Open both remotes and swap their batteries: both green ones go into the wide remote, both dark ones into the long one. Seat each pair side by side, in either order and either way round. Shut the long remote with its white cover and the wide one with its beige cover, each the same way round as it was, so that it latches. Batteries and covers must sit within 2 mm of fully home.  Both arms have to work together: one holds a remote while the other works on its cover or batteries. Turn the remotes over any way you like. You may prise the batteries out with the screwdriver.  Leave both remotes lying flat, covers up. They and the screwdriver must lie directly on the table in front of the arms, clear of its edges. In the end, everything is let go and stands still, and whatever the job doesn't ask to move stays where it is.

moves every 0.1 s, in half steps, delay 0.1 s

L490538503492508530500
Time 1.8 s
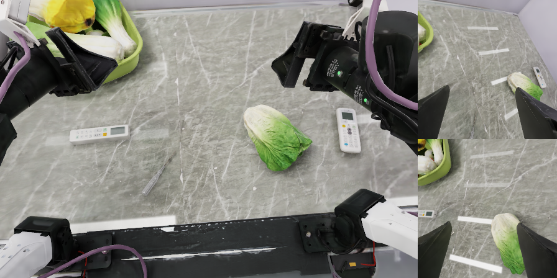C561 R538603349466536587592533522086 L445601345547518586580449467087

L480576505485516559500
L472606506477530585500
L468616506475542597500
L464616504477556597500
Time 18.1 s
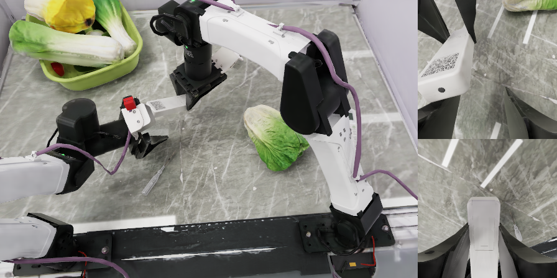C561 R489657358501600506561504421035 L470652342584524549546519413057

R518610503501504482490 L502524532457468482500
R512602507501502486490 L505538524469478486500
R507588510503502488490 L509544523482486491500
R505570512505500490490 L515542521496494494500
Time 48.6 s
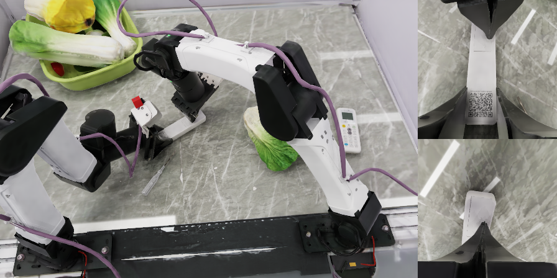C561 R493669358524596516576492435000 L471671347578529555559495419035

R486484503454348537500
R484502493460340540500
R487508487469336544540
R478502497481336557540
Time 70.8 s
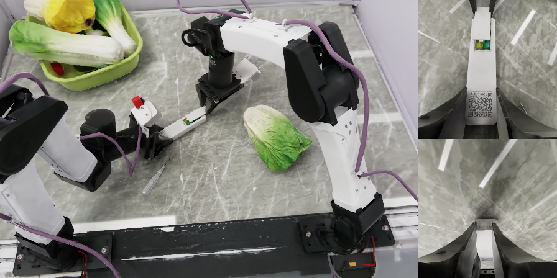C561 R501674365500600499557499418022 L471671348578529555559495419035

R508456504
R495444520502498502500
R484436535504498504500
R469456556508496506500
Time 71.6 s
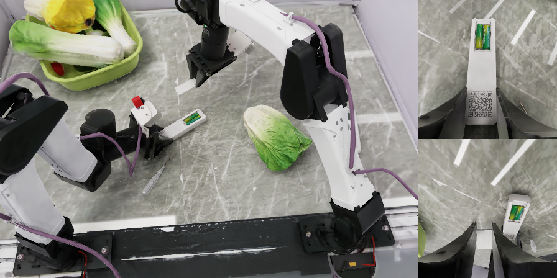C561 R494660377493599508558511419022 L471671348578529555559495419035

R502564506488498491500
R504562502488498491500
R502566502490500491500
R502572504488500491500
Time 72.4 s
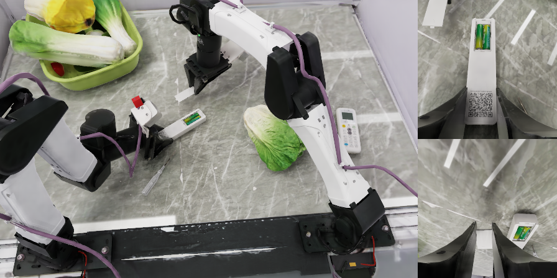C561 R493670378498600502559503420022 L471671348578529555559495419035

R500552506494500496500
R500556506494500496500
R502560504492500496500
R500554506494500496500
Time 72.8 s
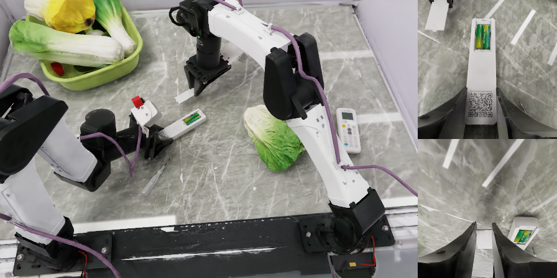C561 R493672378498600501559502420022 L471671348578529555559495419035

R500550506494500496500
R500546506
R500540508
R500536506
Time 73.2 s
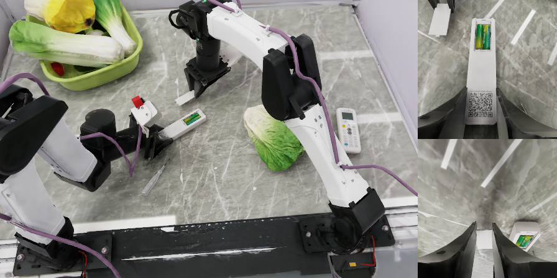C561 R493674378499600500559500420022 L471671348578529555559495419035

R500536506
R502534502
R504524500
R502508502
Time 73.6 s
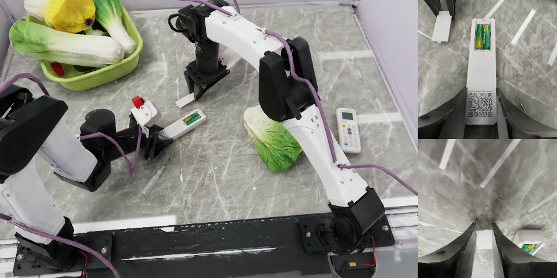C561 R493678378501600498559498420022 L471671348578529555559495419035

hold
hold
hold
R500498498500500500515 L500500500500500500526
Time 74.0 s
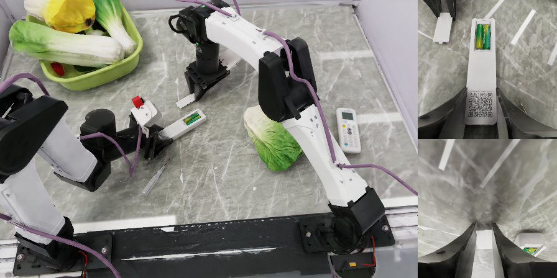C561 R493678379500600498559498419022 L471671348578529555559495419035

R500498498500500500515 L500500500500500500526
R500500498500500500512 L500498500500500500523
L500496502
L500494502
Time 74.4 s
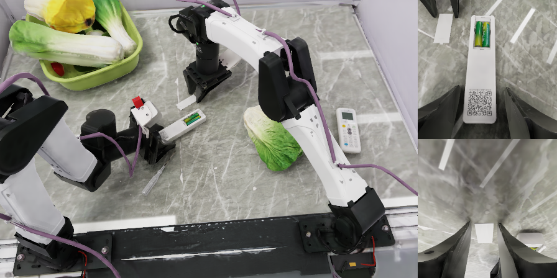C561 R493678379500600498559498419036 L471671347578530555559494419059

L500494502
L502494502
R500470498504500504500 L502466502511500491500
R500440498508500506500 L502436502517500481500
R502410498512500509500 L502410504524500473500
R502384502517500513500 L501388510528498468500
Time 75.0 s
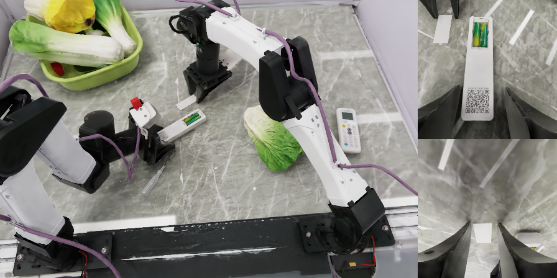C561 R494678378500600498559498420036 L471669346579527555558494419059

R528382504518494509500 L503410510524498473500
R558396503514488503500 L504442506515500483500
R582416509512482499500 L504470504507500490500
R574444510508484496500 L500484502502500494500
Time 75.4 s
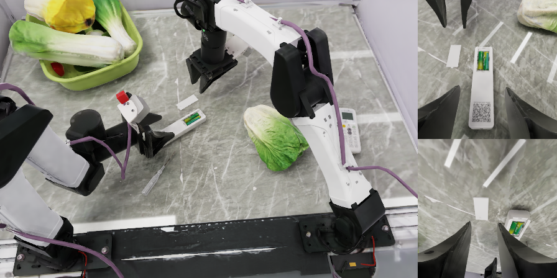C561 R499664379497600504562505422036 L471658347581512557558496419059

R576452506506482494500 L500486504
R574450504508480494500 L498486504
R582444499508476494500 L500488504
R570440500510478497500 L500490504
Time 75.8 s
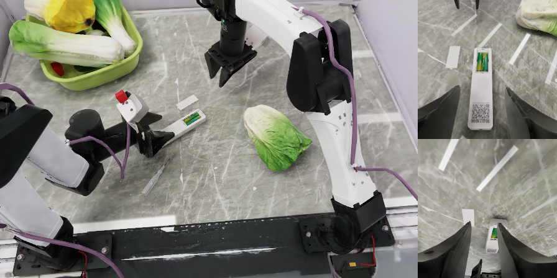C561 R510662380501600504567502425036 L471657347581512557558495419059

R574436504512478497500 L500494502
R580442502512478495500
R586448495510476493500
R570454498510480495500
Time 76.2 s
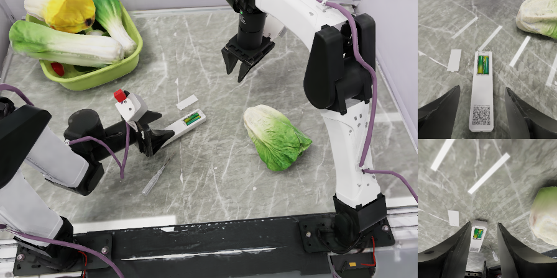C561 R521656380503600505573501432036 L471656347581510557558495419059

R572454498514478497540
R575458492514478497540
R585460485514476497534
R568458496516480497507
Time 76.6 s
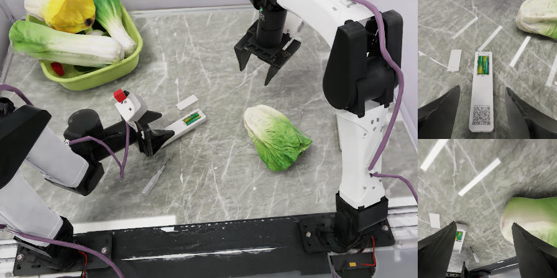C561 R533653378506600506579499438075 L471656347581510557558495419059

R568462496520478499500
R569468492520476499500
R579476478518474497500
R565472490518478499500
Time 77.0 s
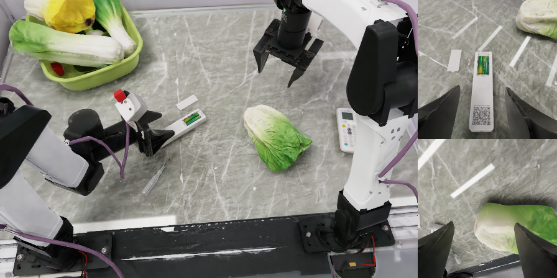C561 R545651375507599509584499445080 L471656347581510557558495419059

R568472494520478499500
R569474492520478499500
R579482482518476497500
R567478488518478497500
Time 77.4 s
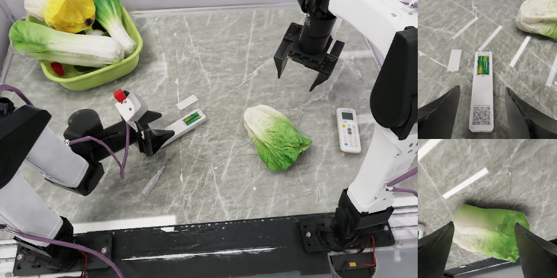C561 R557649371507599513588500453080 L471656347581510557558495419059

R565476490520476499500
R565478490520474499500
R575482480518474497500
R563482488518478499500
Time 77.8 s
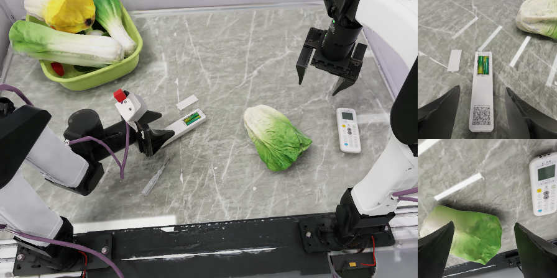C561 R569648367508598518592500460080 L471656347581510557558495419059

R561484487518476499500
R557488483518472501500
R565494476518470501500
R551490485518474501500
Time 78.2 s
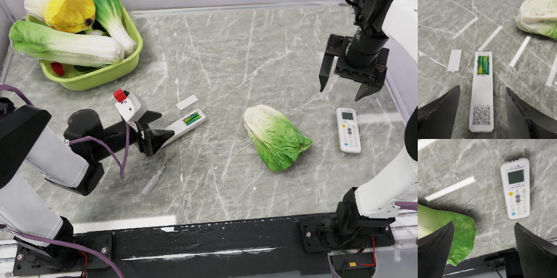C561 R580648362508597522595499468080 L471656347581510557558495419059

R541500480520474501500
R532514474520470499500
R532528458520470499500
R528516472520476499500
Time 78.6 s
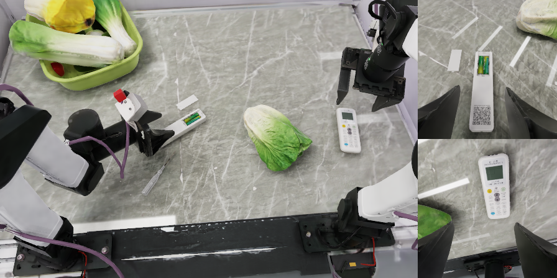C561 R588650355506597525597500476080 L471656347581510557558495419059

R521516489522478499500
R510520503520480499500
R506530500518482501500
R506526502516486501500
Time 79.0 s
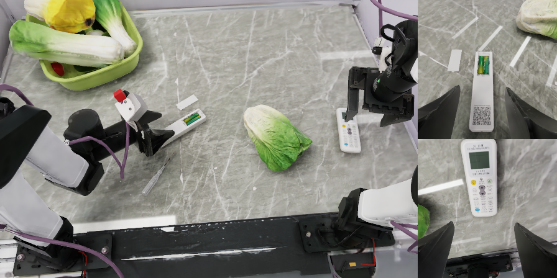C561 R592655348506596528599499484080 L471656347581510557558495419059

R505516514518490501500
R501512524518492501500
R499510526516494503500
R497510524514494503500
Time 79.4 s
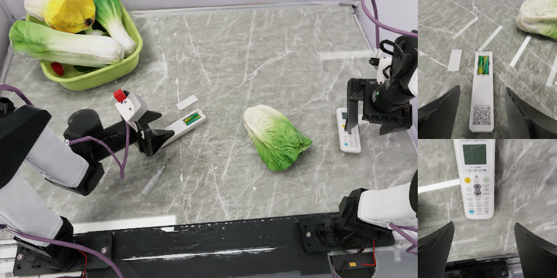C561 R593660346505595530599498487080 L471656347581510557558495419059

R497510524514496503500
R497514522512496503500
R497514522512496505500
R495508522510496505500
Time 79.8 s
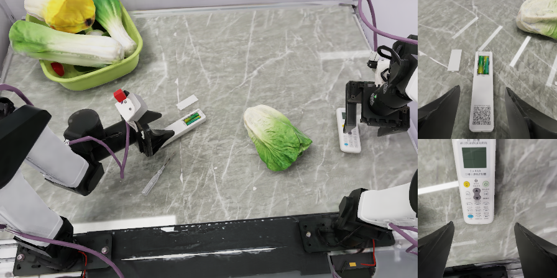C561 R593662346506595532599498488080 L471656347581510557558495419059

R495504522510498505500
R495502520508498504500
R495502518508498504500
R495502516508498504500
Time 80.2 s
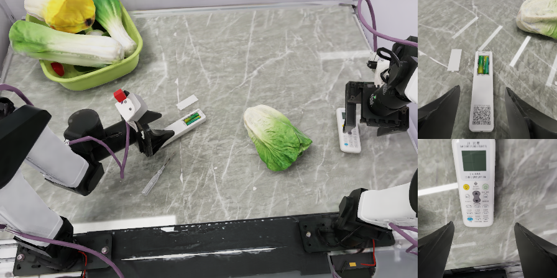C561 R593662347506594533599498488080 L471656347581510557558495419059

R495502516508498504500
R495502514506498504500
R495500510
R498500506
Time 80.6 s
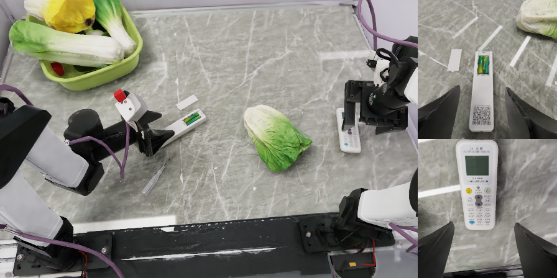C561 R592663349504594535599500489080 L471656347581510557558495419059

hold
hold
hold
hold
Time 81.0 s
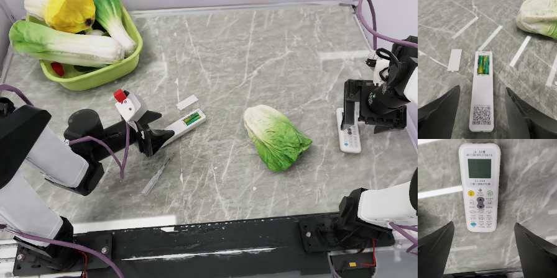C561 R592663349503593536599501489080 L471656347581510557558495419059

R498518504500502498495
R493532510500502498495
R491542512500504498500
R491538512
R495528516
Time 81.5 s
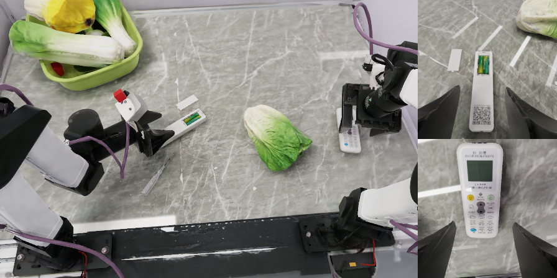C561 R591667349502594534599501489076 L471656347581510557558495419059

R499520518504504498500
R501520516
R501520514
R499520510
